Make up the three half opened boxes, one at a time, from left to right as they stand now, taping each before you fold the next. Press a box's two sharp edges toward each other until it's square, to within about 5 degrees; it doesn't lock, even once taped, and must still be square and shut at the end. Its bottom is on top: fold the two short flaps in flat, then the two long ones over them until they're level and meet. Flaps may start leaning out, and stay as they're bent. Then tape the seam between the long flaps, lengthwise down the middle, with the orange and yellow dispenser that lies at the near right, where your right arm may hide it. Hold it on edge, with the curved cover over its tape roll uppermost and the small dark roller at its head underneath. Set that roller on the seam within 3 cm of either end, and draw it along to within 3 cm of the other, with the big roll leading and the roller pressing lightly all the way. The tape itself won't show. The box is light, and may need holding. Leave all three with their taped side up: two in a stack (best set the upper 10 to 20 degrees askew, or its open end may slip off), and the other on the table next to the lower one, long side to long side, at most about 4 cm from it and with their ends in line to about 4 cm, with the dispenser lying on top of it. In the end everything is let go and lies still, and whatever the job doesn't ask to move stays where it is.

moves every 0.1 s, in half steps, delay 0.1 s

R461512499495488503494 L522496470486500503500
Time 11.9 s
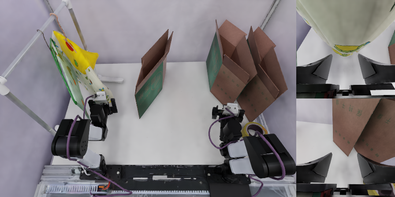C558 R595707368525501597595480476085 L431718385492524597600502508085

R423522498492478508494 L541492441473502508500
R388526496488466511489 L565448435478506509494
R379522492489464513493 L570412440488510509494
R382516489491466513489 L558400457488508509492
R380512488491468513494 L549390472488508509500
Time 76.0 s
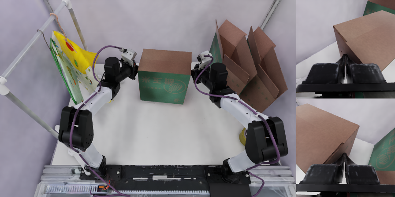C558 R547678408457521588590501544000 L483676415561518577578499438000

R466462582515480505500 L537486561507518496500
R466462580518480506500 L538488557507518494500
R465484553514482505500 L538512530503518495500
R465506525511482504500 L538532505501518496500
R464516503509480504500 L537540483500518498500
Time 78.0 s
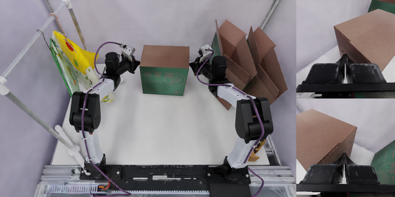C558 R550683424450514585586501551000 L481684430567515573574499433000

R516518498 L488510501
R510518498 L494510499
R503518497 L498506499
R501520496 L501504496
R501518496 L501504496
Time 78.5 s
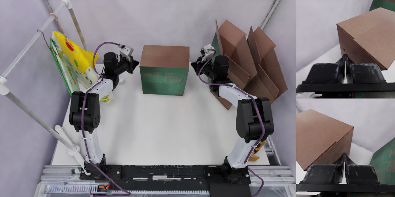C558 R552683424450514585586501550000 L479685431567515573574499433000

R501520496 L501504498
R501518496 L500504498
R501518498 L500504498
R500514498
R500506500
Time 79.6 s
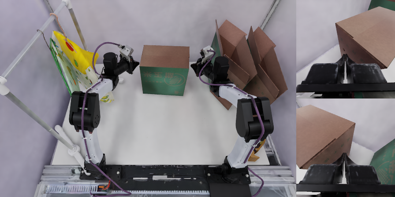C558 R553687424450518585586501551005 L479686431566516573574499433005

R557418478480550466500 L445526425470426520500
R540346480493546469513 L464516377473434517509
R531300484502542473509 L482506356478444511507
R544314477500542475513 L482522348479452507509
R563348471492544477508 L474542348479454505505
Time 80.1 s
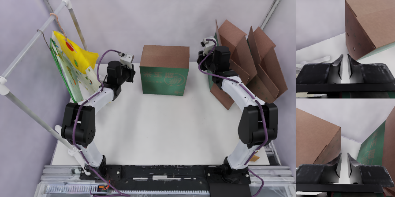C558 R562668424477530593595488527020 L472690412535533588593502462014

R582382466487546479514 L478556349478458503508
R592392464485548479509 L490558348482462500506
R593428476482546484515 L502552354485464499509
R589470487476544485509 L509550356489466498505
R577510496473536490510 L516552360492466500508
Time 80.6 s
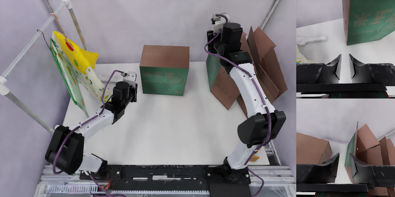C558 R573645423500531595598480507038 L475697387523541588597501475025

R563526497475530491500 L518556362494468499505
R538516489483520496500 L521558363496474501508
R523496484493514498500 L519558364498478500505
R515482484500510500500 L509554374500484502507
R511476487502508501500 L500548387502488501500
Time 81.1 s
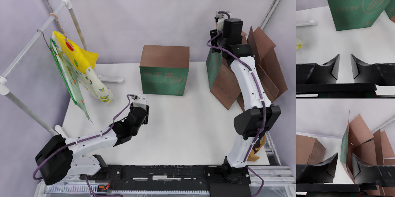C558 R581650424512542590597475499045 L487705360522543588597500476035

R509476487502508501500 L486540417505488503500
R509476487502508501500 L479530439505490503500
R510476489504508501500 L472520470505488505500
R506484492502506501500 L468514487503486505500
R503492495 L466512496503486505500
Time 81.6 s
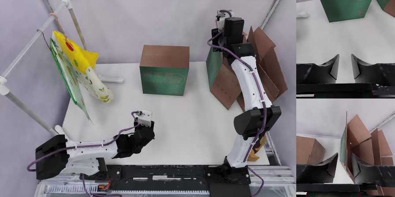C558 R582648423514542590597475496045 L492710345525542587596499473039

R501492496 L468512495501488506500
R500492498 L470512495501490506500
L470512495501490506500
L474512496501492506500
L481510496501494506500
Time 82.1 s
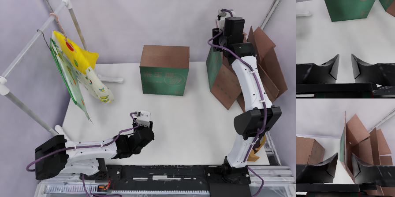C558 R583648422516542589597476494045 L489710345521542588597500477039

L489506498
hold
hold
hold
hold
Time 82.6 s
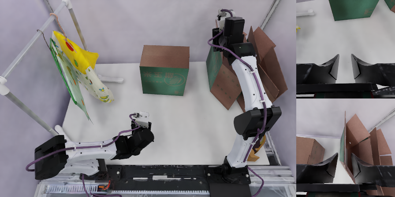C558 R583648423516542589597476494045 L487711345518542589598502479039

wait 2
R501506512505498497500
R506516525508498492500
R510534533508498490500
R512546534505498488500
R515554529501498487500
R518558524499500488500
R515544519500500492500
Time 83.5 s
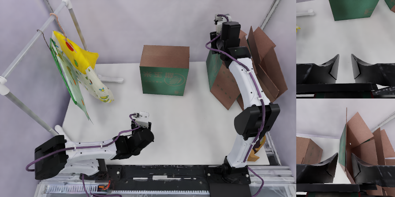C558 R583655426516541590596472495045 L487711345518542589598502479039

R511530514501500494500
R509514510501500496460
R506510509501500496460
R506512507499500496467
R506514507
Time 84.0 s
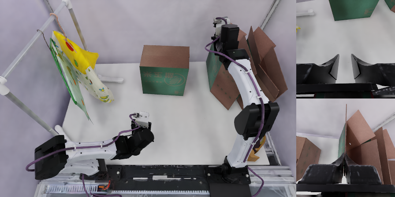C558 R584658427517541590595470495002 L487711345518542589598502479039

R504514507
R501514506
R501514506
R500516502
R500520498494500499499
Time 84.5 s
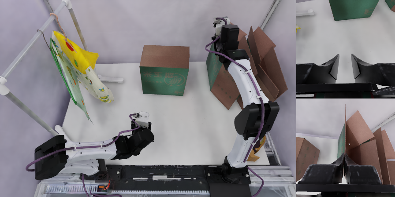C558 R585658428518539590595469495002 L487711345518542589598502479039

R501510498494500501499
R503502495492500502499
R503494495492500502499
R505486495492500502499
R502486489491502506499
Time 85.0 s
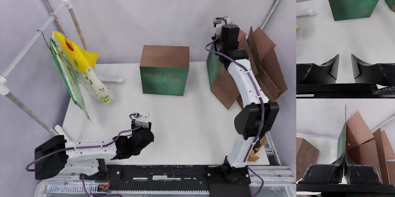C558 R586658428518539590595468495002 L487711345518542589598502479039

R498486484489504513499
R493468489494504520499
R489450496500506527499
R490446500504506526499
R488448501508504523499
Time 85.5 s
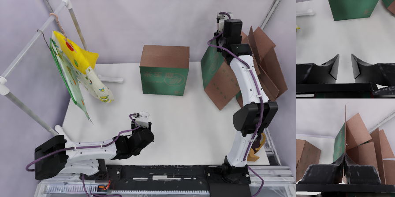C558 R586653429518542589596474493002 L487711345518542589598502479039

R491468496504502518499
R492482494501502512499
R495490495500502508499
R497488497499502506499
R497484497501502506499
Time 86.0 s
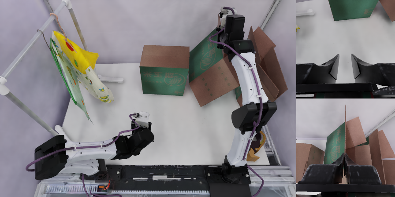C558 R585650429516542589598479492002 L487711345518542589598502479039

R495482497503502505499
R497482497503500505499
R497488497
R497490497
R498494499
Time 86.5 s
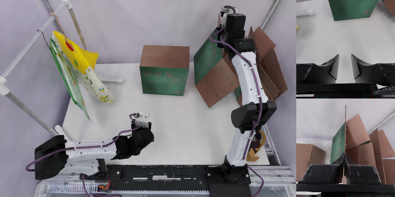C558 R585648428516542589598482491002 L487711345518542589598502479039

hold
hold
hold
hold
R490482459496490499499
R479462421489482498499
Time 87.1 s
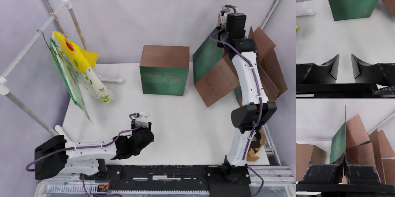C558 R585648428515542589598482492002 L487711345518542589598502479039

R477432386491476498499
R480400363498474499499
R491386352504474499499
R503394349506476499499
R516416350503474497499
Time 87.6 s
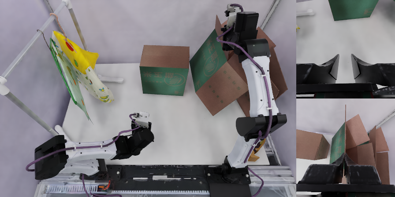C558 R582637411504545589599484503002 L487711345518542589598502479039

R520440351500474498499
R516466352497466497499
R508486354493458498499
R501502358495452495499
R496506361497448497499
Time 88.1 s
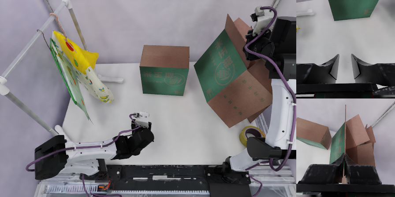C558 R589622383493540591598484515002 L487711345518542589598502479039

R475518385499442496499
R455524408500438498499
R431532442500434498499
R419538462498432499499
R410540478498434500499
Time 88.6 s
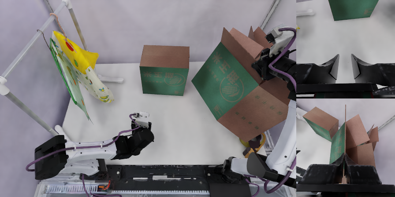C558 R588622363470539587590482539002 L487711345518542589598502479039

R407538481498434500499
R398538487500434500499
R388534488500432500499
R384538495500432502499
R385538499500434502499
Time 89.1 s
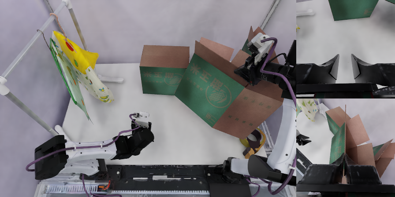C558 R570627361440540570569480570002 L487711345518542589598502479039

R383546507499434502499
R380548514500434502499
R377548519500434502499
R377548517502436501499
R374550516503434503499
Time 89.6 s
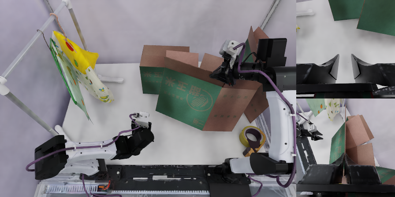C558 R551634362421541545542482589002 L487711345518542589598502479039

R371554512503434503499
R370560500499434504499
R371564492497436505499
R395548465499442506499
R419530443502448508499
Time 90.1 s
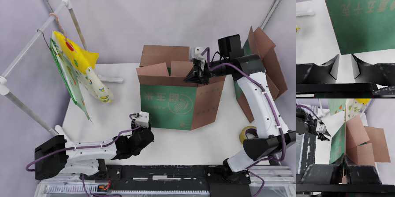C558 R529647365411544513507485599002 L487711345518542589598502479039

R448512428504458509499
R462514419500466508499
R480524416493474506499
R492524416493480506499
R494508433496484507499
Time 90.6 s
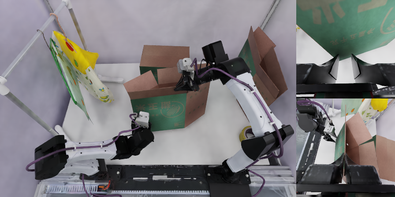C558 R521653356410544498489483598002 L487711345518542589598502479039

R492500450498486507499
R488496466496488507499
R489500470496488507499
R489500472496488507499
R489500472496488507499
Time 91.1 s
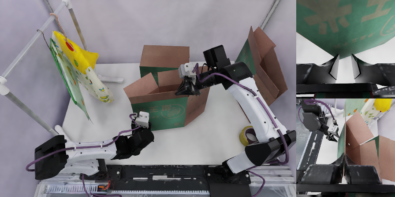C558 R521653353410544497489482598002 L487711345518542589598502479039

R489498472496490507499
R492496477495492505499
R496494484497496505499
R498494492
hold
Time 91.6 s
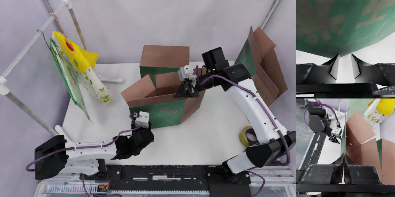C558 R520653350409541492484484597002 L487711345518542589598502479039

hold
hold
hold
hold
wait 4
R501508504
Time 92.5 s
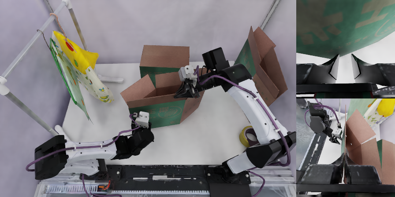C558 R520652350409540492484484597002 L487711345518542589598502479039

R499514506502500500499
R501524504
R502528500500500498499
R504518499
R502506500
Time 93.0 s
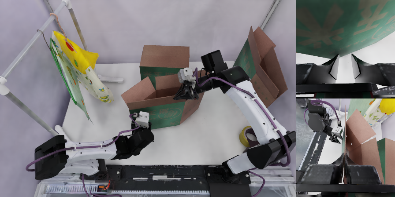C558 R520656350409541491484485598002 L487711345519542589598502479039

R502500501504500499519
R502498501504500501519
R502498501504500499517
R503504503
R503508505
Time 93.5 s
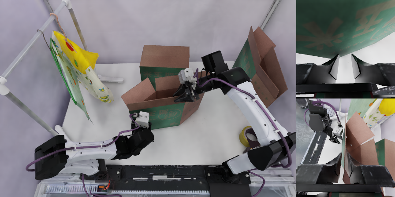C558 R520656349409539492484484597020 L487711345519542589598502479039

R501508506
R501508506
R510518481488498493520 L496502501
R519530458479494489520 L492504500500496502500
R527468492488500495515 L483508488497494503500
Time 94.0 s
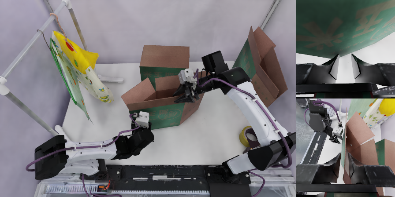C558 R520656348409540491483484597032 L487711345519542589598502479039

R529400534503508505500 L472514478495494503500
R567380538514528515500 L450532444490500500500
R607400518513548520500 L429544416485506497500
R635460490501560520500 L409554421480504493500
R637474490503568522500 L400554442475496490500
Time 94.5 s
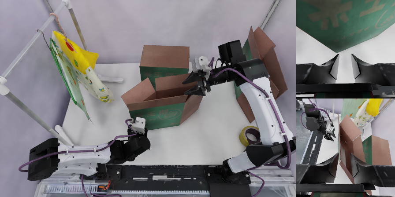C558 R535643352407536511503480598039 L480716335524546586596499473039

R626506513505568521500 L397544492476476479500
R620538539501568520500 L401534524477464471500
R607570563496562519500 L418512561482452457500
R599582577496556517500 L443492581489452447500
R586584584499548515500 L472506583486462450500
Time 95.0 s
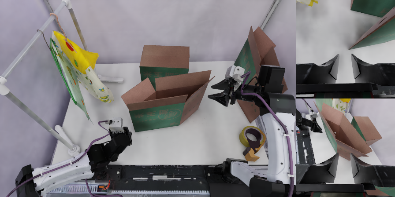C558 R557651354416528547543482588039 L462718340512547587598479499039

R583582589503544512500 L500516584488474451500
R580582594505542511500 L525534560488490460500
R579584598506542509500 L539540542492502467500
R574586604504538509500 L542532519498508474500
R572590610504538509500 L529522510501506479500
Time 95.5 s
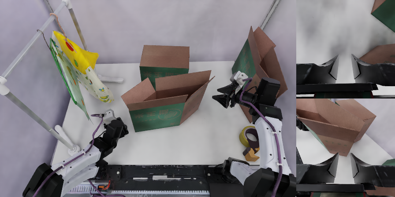C558 R570674368428524565565492576039 L457729350502559580592468521039

R566590612505536511500 L521506509504502483500
R561590611505534511500 L516498508505500485500
R551590609506532515500 L515490511505500486500
R542588607508532517500 L513488509505500486500
R521594598507528519500 L512492505504500489500
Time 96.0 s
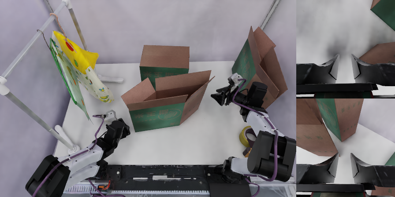C558 R577695383435523572575503566039 L458731351505559581591465520039

R505594591505526521500 L509494504502500489500
R474604572499516521500 L507494502502500491500
R455616554495512522500 L505496503501500494500
R463586535497510515500 L502496501
R478552528504510509500
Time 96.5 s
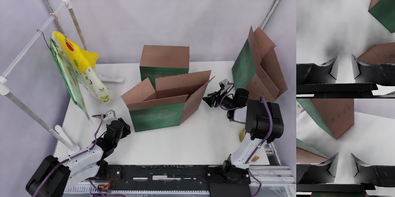C558 R573723393437523574577521560039 L459730351507558581590460520039

R500520525509512504500
R509514522509512502500
R510516516504510501500
R507510513502508501500
R507498513504508501500
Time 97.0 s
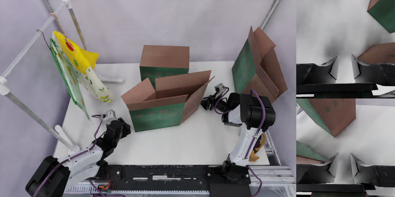C558 R570731394437522574577524559039 L459730351508557581589459520039

R508496515504508501500
R509498512504508499500
R509500510502508500500
R506500509502506500500
R504500507
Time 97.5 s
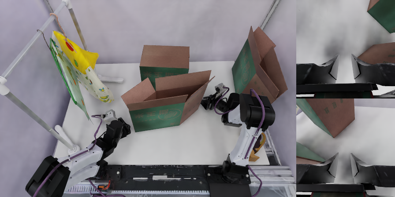C558 R571730395438521576578523558039 L459730351508557582589459520039

R501500504
R500500502
hold
hold
hold
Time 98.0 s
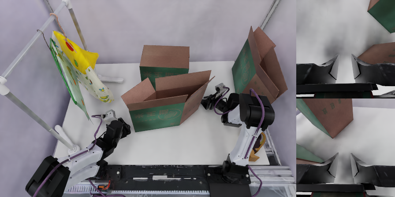C558 R571731396440521577579523556039 L459730351508558581589460520039

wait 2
R489498496 L509498502502498500500
R477498491502496500500 L517498504502496500500
R466498486 L522502499499496502500
R462498478500496500500 L526500498499496502500
R463498476 L528482504502494500500
R466494479500498500500 L526474504503490497500
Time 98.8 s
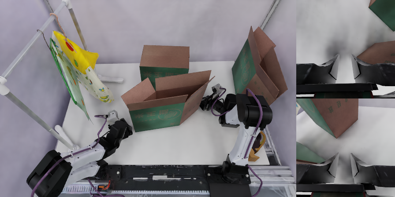C558 R566731394437521575578523559039 L462731350507560580590462521039

R464488486502496500500 L521468503507488496500
R460486487502494501500 L518474498505488497500
R449484483500492502500 L518482496505488495500
R446486482500490502500 L520482499506488492500
R448484480500490502500 L520484499506488490500
